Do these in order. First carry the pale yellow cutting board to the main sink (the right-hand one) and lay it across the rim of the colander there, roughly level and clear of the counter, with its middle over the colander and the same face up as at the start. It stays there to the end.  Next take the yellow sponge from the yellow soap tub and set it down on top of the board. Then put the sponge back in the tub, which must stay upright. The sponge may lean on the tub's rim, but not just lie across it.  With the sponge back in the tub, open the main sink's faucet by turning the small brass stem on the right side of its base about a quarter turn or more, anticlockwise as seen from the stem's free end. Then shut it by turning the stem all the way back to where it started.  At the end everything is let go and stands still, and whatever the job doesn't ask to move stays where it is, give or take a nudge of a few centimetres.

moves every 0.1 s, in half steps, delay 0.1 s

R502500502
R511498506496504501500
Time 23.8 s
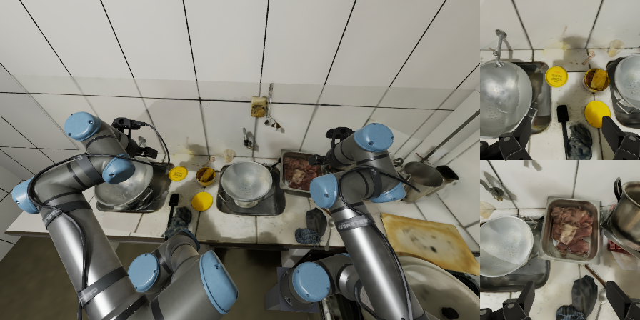C548 R587642372504588547600499494088 L402639380502587549600500495088

R521494515491508502500
R536492524487512505500
R550492533484514507500
R567496539481518510500
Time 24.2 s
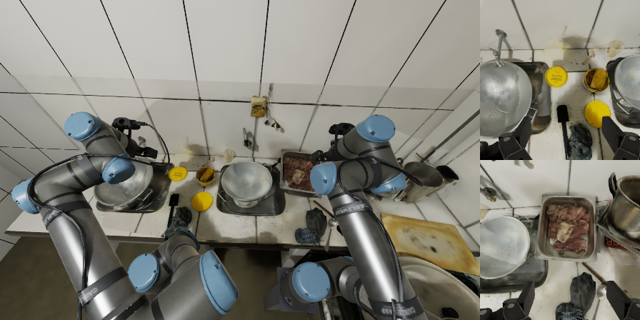C548 R590641375505590543599500490088 L402639380502587549600500495088

R585498545479522514500
R606504549478524518500
R628512552479528522500
R654522547480530526500
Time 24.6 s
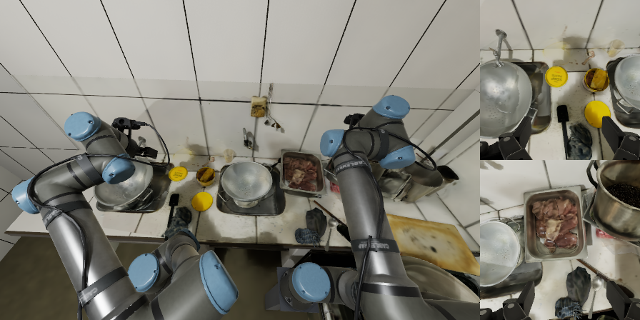C548 R605640382502595530597506476088 L402639380502587549600500495088

R680534540481534531500
R705546525484536535500
R728560506488540538500
R746574479494542540500
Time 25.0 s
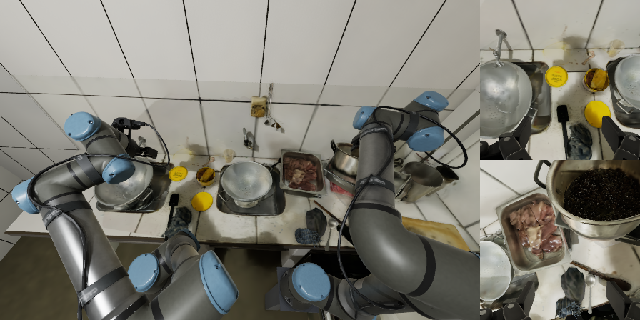C548 R642648390486597519585522452088 L402639380502587549600500495088

R760586449498544540500
R765598417502546539500
R764608384506548540500
R753618351512548537500
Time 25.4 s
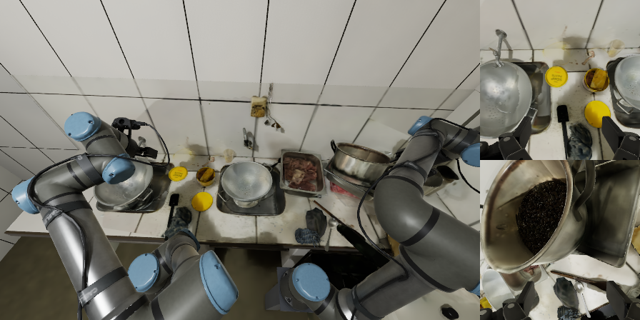C548 R689664380468591525560540431088 L402639380502587549600500495088

R655578396510532522500
R642580381512532521500
R648592352514536521500
R631580364512530519500
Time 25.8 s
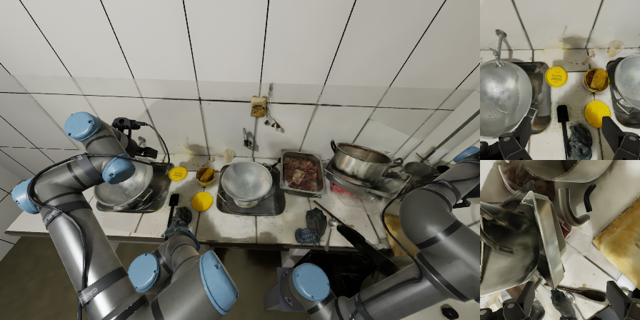C548 R722680357460583540535553423088 L402639380502587549600500495088

R607580363513528517500
R605586342515532515500
R630618284521542519500
R597604302519538516500
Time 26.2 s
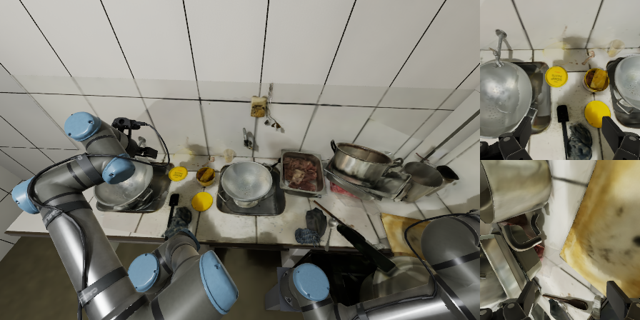C548 R746697327461573556511564424088 L402639380502587549600500495088

R572592325516532514500
R549576355512526509500
R532556390509520506500
R517534432507512504500
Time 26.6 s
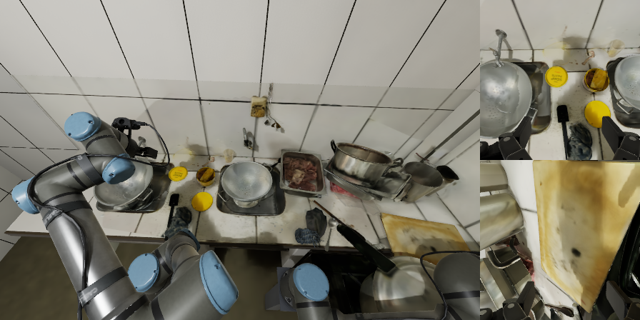C548 R758713296468565569491571430088 L402639380502587549600500495088

R508514471504506501500
R503504495
hold
hold
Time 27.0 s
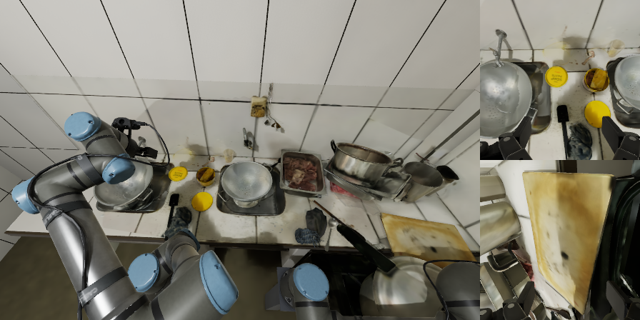C548 R760717290471563572488572432088 L402639380502587549600500495088

hold
hold
hold
hold
hold
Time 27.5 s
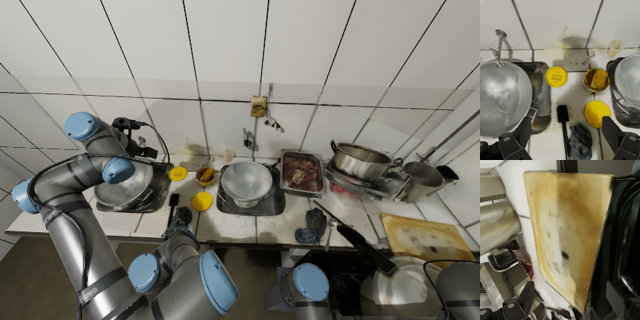C548 R760716290471563572488572432088 L402639380502587549600500495088

hold
R499512504500500500484
R500522508500500500484
R499530512500500502485
R501530513
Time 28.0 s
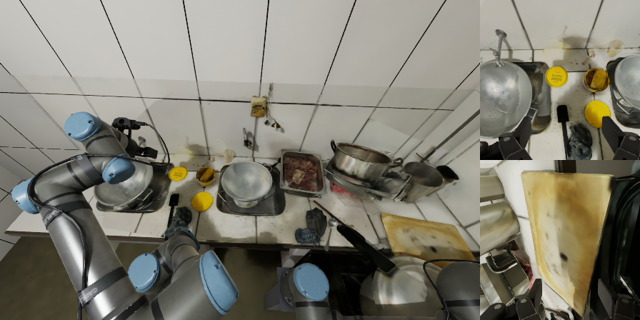C548 R760718291471563572488572432072 L402639380502587549600500495088

R499536512
R499538512
R499536512
R500524508
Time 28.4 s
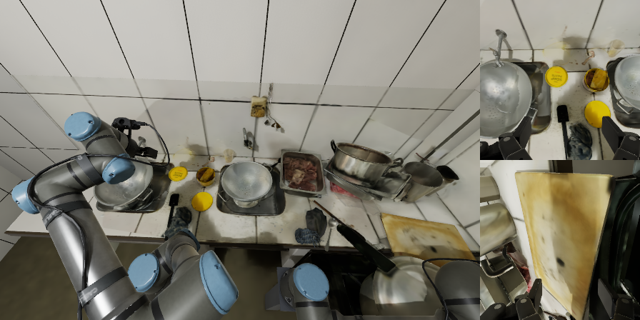C548 R760724293471563572487572432072 L402639380502587549600500495088

R498526508
R498528510
R499536514
R501536515
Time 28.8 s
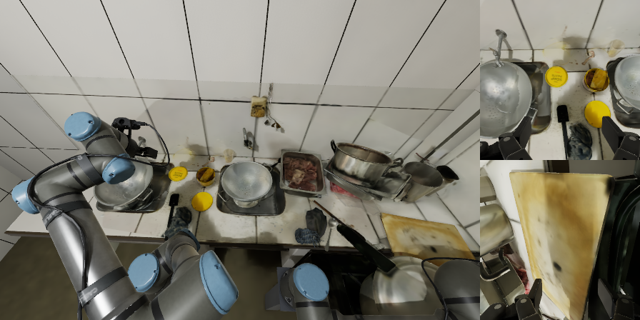C548 R760728295471563572487572432072 L402639380502587549600500495088

R499538512
R499536512
R499536512
R500526508
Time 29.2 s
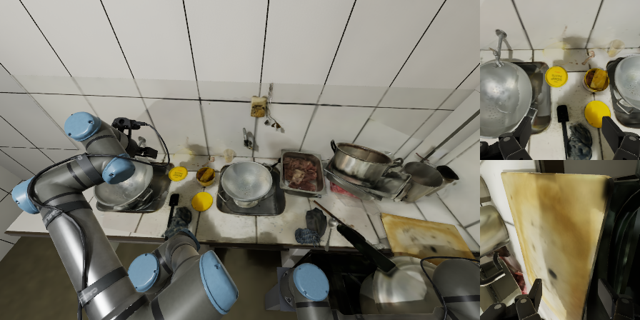C548 R760733297471563572487572432072 L402639380502587549600500495088

R498522510
R497520514
R499522516
R499518514
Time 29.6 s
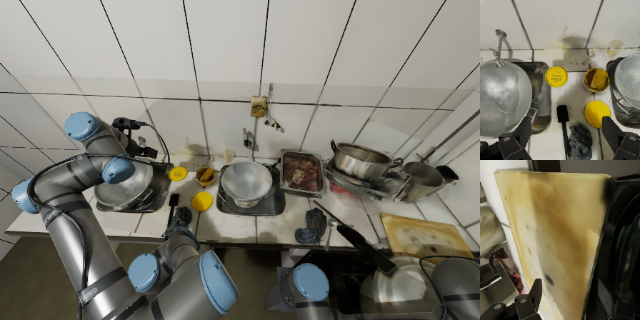C548 R760736299471563572487572432072 L402639380502587549600500495088

R499518512
R497520512
R500516510
R498516510
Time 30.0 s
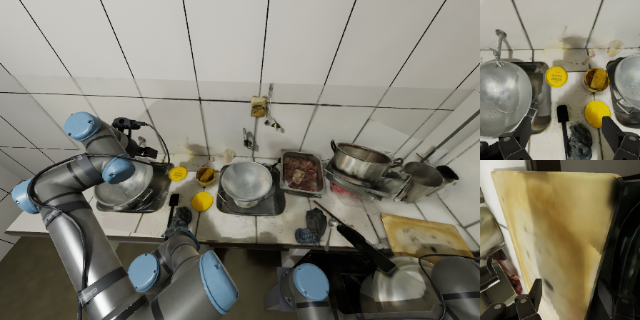C548 R760739301471563572487572432072 L402639380502587549600500495088

R498514510
R498514508
R498512508
R499512506
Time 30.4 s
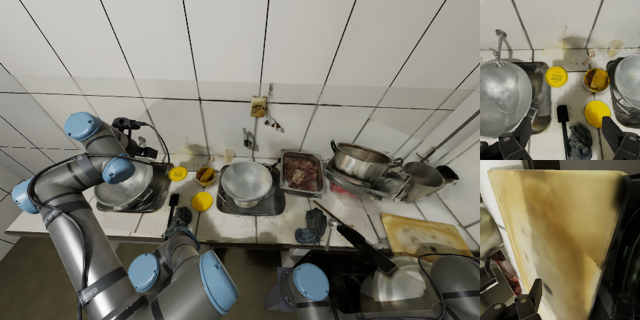C548 R760740303471563572487572432072 L402639380502587549600500495088

R499512506
R501510506
R499512506
R499510506
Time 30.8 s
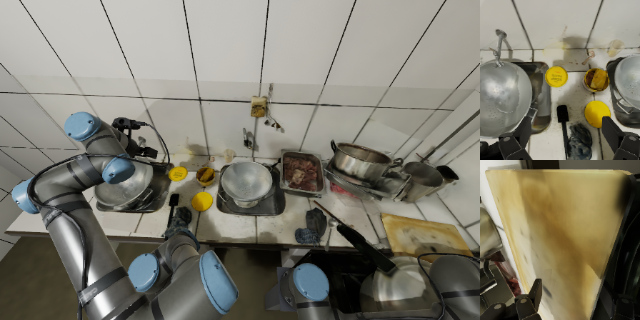C548 R760741304471563572487572432072 L402639380502587549600500495088

R499510504
R499510504
R499510504
R499510506
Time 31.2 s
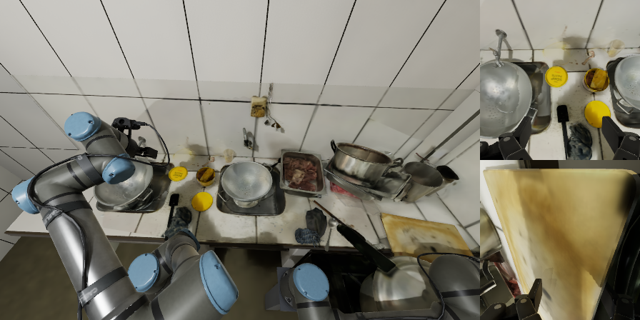C548 R760742304471563572487572432072 L402639380502587549600500495088

R499510506
R499510504
R499510504
R499510504
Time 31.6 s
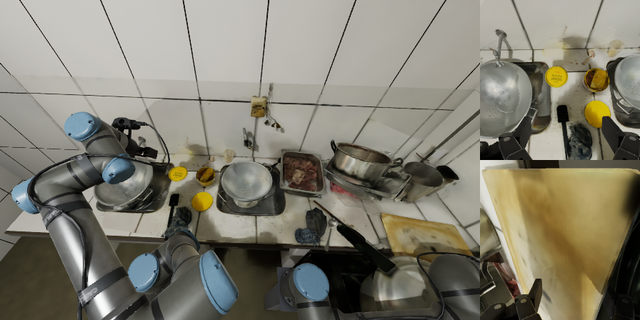C548 R760743305471563572487572432072 L402639380502587549600500495088

R499510506
R497510503
R498508502500498500460
R498504500500498500460
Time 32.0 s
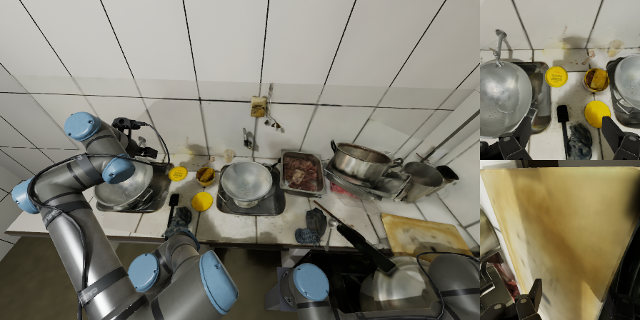C548 R760744306471563572487572432072 L402639380502587549600500495088

R500504500500498500460
R500506502500500500460
R500506500500500500460
R498506500500500500460
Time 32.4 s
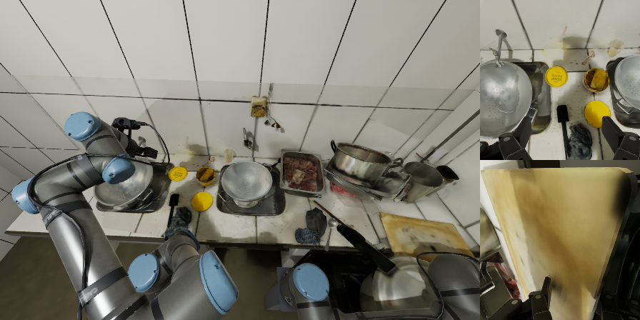C548 R760744306470563572488573432049 L402639380502587549600500495088

R496504499500500502460
R498504500
R498502498
R498502498
R498504498
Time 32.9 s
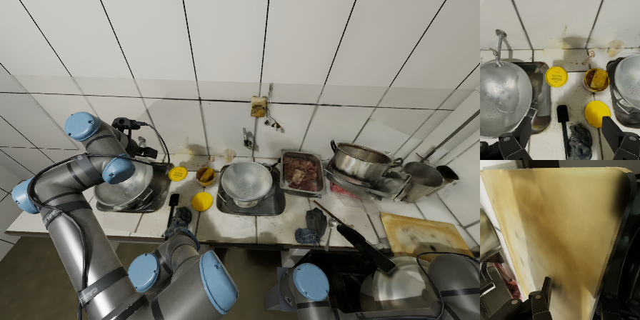C548 R760744306470562573487573432049 L402639380502587549600500495088

R498504498
R498504498
R498504498
R498504498
R498504498
R498504498
R498504498
R498504498
R498500498
R497494495 L502500500
R497482495 L503500503498502500500
R499472496 L505500503
R501464496498500500460 L505498503498502502500
R503464497500500498460 L505498503
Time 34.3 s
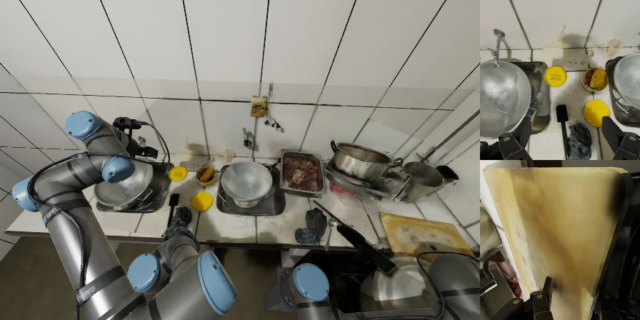C548 R760742306470562572487572432046 L403639380503588548600500494088

R502462498503500497460 L503498505498502502500
R502462500505498495460 L503498505496502501500
R502460502505498495460 L505498503
R502462502505498495462 L505500503498502502500
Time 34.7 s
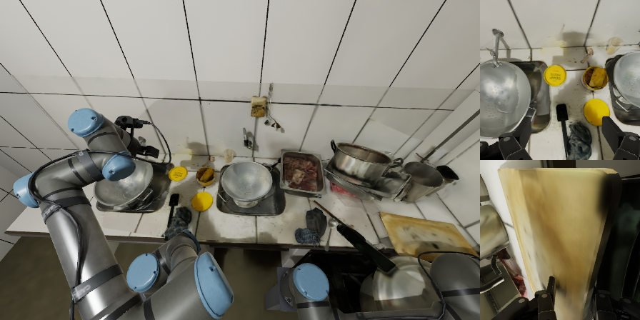C548 R760736306471562573488573433038 L404639381502589546600501493088

R503462503505500495464 L505500503498502500500
R503460505508498493466 L505498503496504501500
R503462507510498492468 L507498504
R502462509512496490470 L507498504496504501500
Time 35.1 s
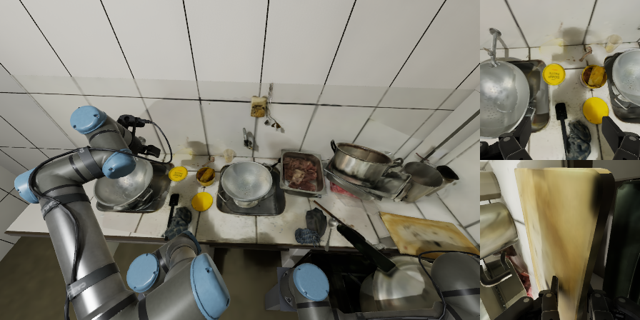C548 R760730307472560575491576436030 L405639381503589545600501491088

R504460509512498490472 L507500506
R503462507510496490474 L505498505496502501500
R503468505508498493476 L503500503
R503472507508496493478 L503498503498502502500
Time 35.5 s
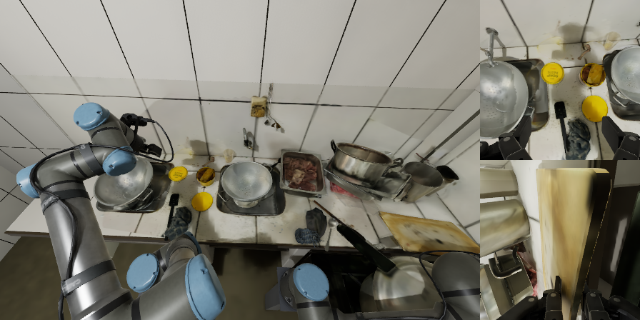C548 R760724308473556578497581441023 L406639382503590543599501490088

R504468509509496494479 L505500503498504500500
R505466513510494490480 L507498506
R503468513510494492482 L507498506496504501500
R503468515510494492483 L509498506
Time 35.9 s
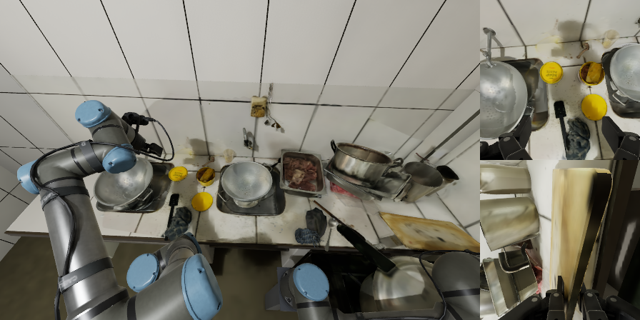C548 R761719310473553581501584446017 L407638383504591541599501488088

R503466515512494492484 L507500504496502501500
R504470517508494491485 L507500504496502501500
R504472517506494493486 L507498506
R504472519503494495487 L507498506496504501500
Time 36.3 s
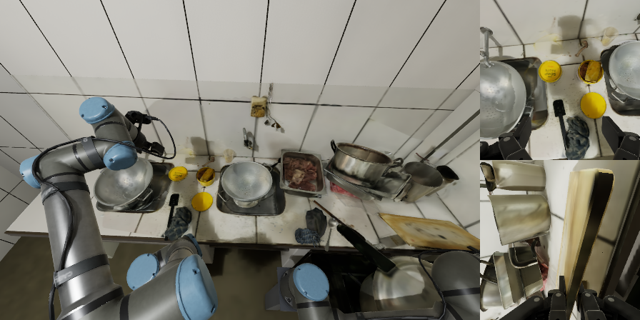C548 R761714313473549583507587451014 L408638384503592539599502486088

R504472519505494495487 L507498506
R504470521505494495490 L507498504496504501500
R506470522505494495490 L509498504
R505476515503494497490 L505498503496502501500
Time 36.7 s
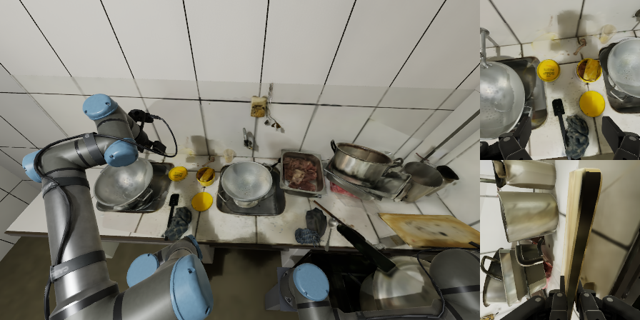C548 R762709316471548583511588453012 L410638384504593537599502484088

R501476504499500496490 L505500503
R495472495495504495490 L505498505496504501500
R491464492493506494490 L507498506
R496460491495504493490 L507498506496504501500
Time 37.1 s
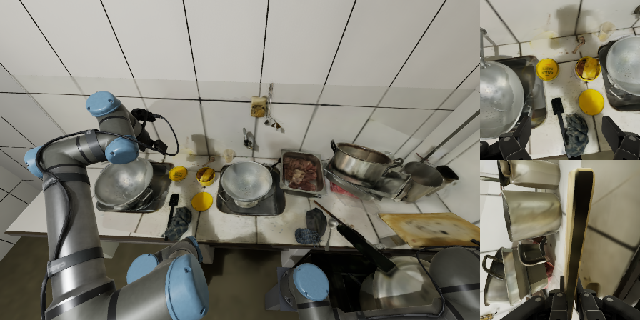C548 R761706317472550582513587452012 L411638385504594534599502483088

R496460491495504493490 L507500504
R496460489495506493490 L507500504496504501500
R494460489493506494490 L505498503
R496468491497504495490 L505498503
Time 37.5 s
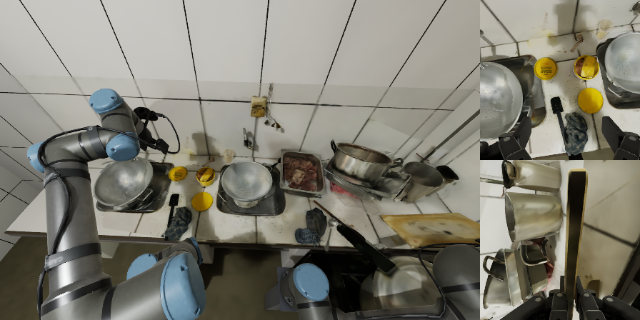C548 R761701316475553581515584449012 L412638386504594533598502481088

R496468491497504495490 L505498503498502502500
R495466493497504495490 L507500506496502501500
R494458491493506494490 L507498506496504501500
R494460491493506494490 L507498506496502501500
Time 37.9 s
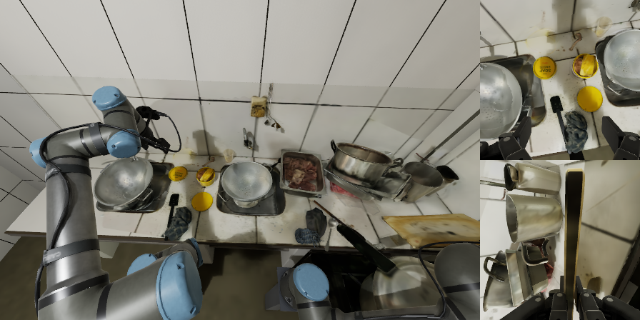C548 R759696314479557579515582445012 L413638387504595530598503479088

R494460491495506495490 L507498504496504501500
R496460491495506495490 L507500504
R496458491495504495490 L507500504496504501500
R496466491495504495490 L505498503
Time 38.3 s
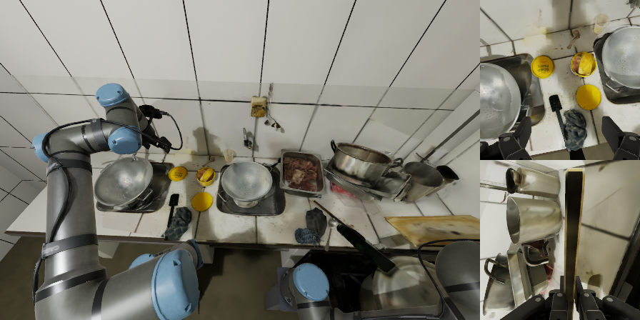C548 R758691313483560578515580442012 L414638387504596528597502478088

R495466493497504495490 L505498505
R493466492495504495490 L505498503498502500500
R494460491495504493490 L507498506496504501500
R494460491495506493490 L507498506496504501500
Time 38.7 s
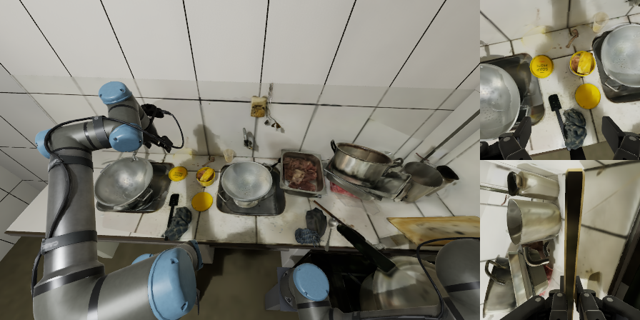C548 R757686311487564576516577438012 L416637388504596526597502476088

R494460491495506493490 L507498506
R494460491495506495490 L507500504496502501500
R494460489493504494490 L507498504
R495468493497504495490 L505500503
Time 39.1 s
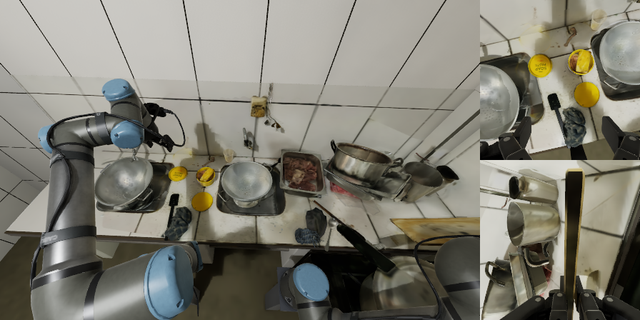C548 R756680309492567574516574434012 L417637389504597524597503474088

R493468492495504495490 L505498503498502502500
R493466494497504495490 L505498505496504501500
R491458492495504495490 L507498506496504501500
R491460494495504495490 L507500506496504501500
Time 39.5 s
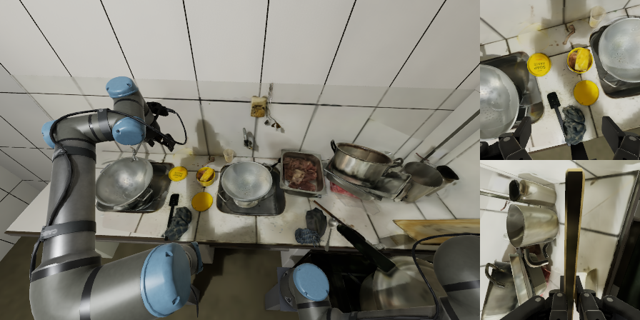C548 R755676307495570571516571431012 L418637390503598521596503472088

R489460494493506494490 L507500504
R489460494495506495490 L507498504496502501500
R489460494495504495490 L507498504496502501500
R493468496497502495490 L505498503
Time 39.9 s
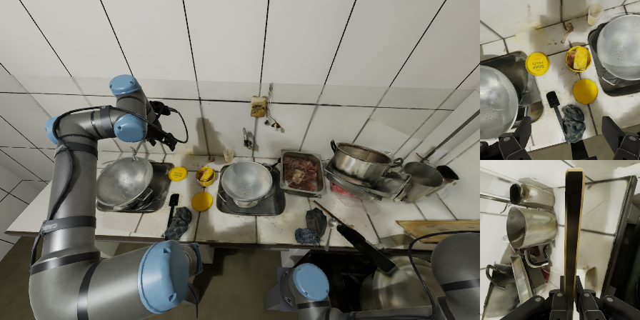C548 R753670306499573569515568428012 L420637391503598519596503471088

R491470496497504495490 L505500505498502500500
R488468497497504495490 L505498505498502500500
R484462497495504495490 L507498506498504502500
R484462499495504495490 L507498504496504501500
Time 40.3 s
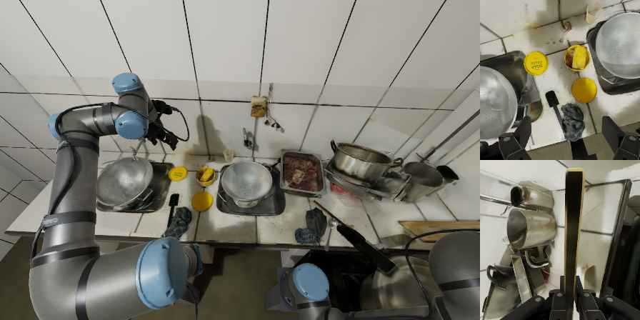C548 R752666305502574567514566426012 L420637391503598518595502470088

R484462499495504495490 L507500504
R484462497495504495490 L507498506496502501500
R484462497495504495490 L507498504498504502500
R488470497 L505498503
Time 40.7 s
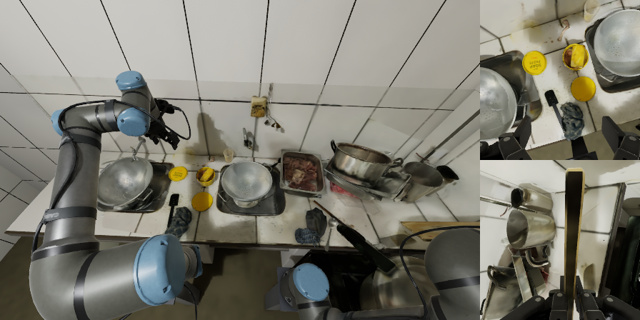C548 R749660304506577563514562423012 L422637392503599515595502467088

R485470501498502498490 L505500503498502500500
R482470500498502498490 L505500505496502501500
R477466501497504497490 L507498506
R477468501497504497490 L507498504496504501500
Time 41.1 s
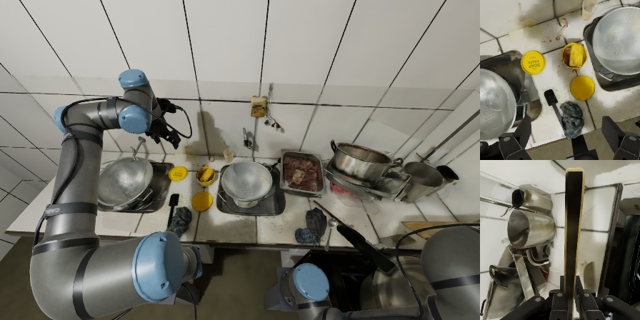C548 R746657304507578562513561422012 L423637393503599514594502466088

R479466502497504497490 L507498504
R477466501497504495490 L505500503496504501500
R479466502497504495490 L505500503
R484474501 L505498503
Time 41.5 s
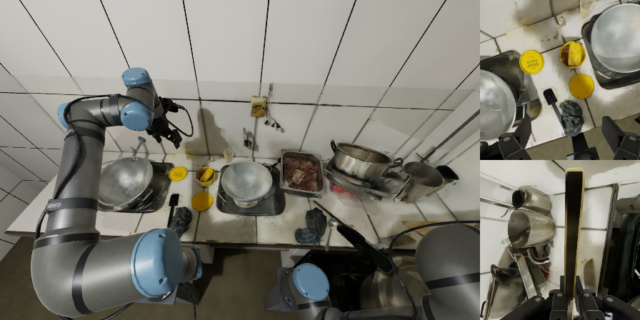C548 R742652304511580559511558420012 L424637394502599511593502464088

R483474503498502498490 L505498503498502500500
R477476503 L505498505
R472470504497502497490 L505500505496502501500
R474470505 L505500503
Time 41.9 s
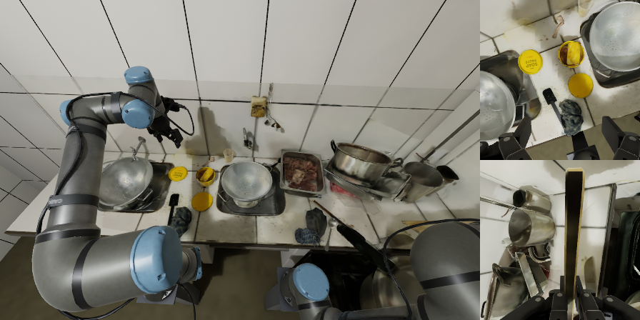C548 R739649304512580558510557419012 L425636394502599510593501463088

R474470505496502499490 L505498503496502501500
R472472504 L505498503
R472472504498504500490 L505498505498504502500
R479478504 L503500503
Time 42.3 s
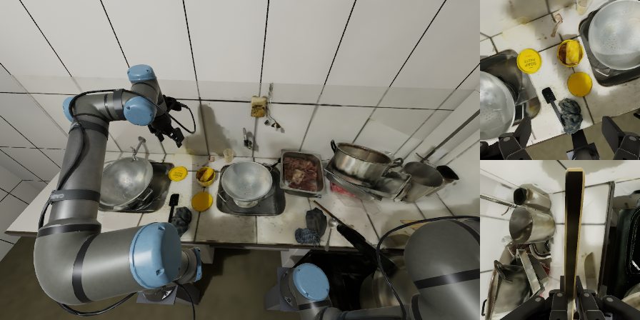C548 R734645305513582556509555417012 L426636395502600507592501462088

R480476506498502498490 L503500503498502502500
R478476506 L503500503
R472474506498502498490 L505498503496502501500
R471474504 L505498503
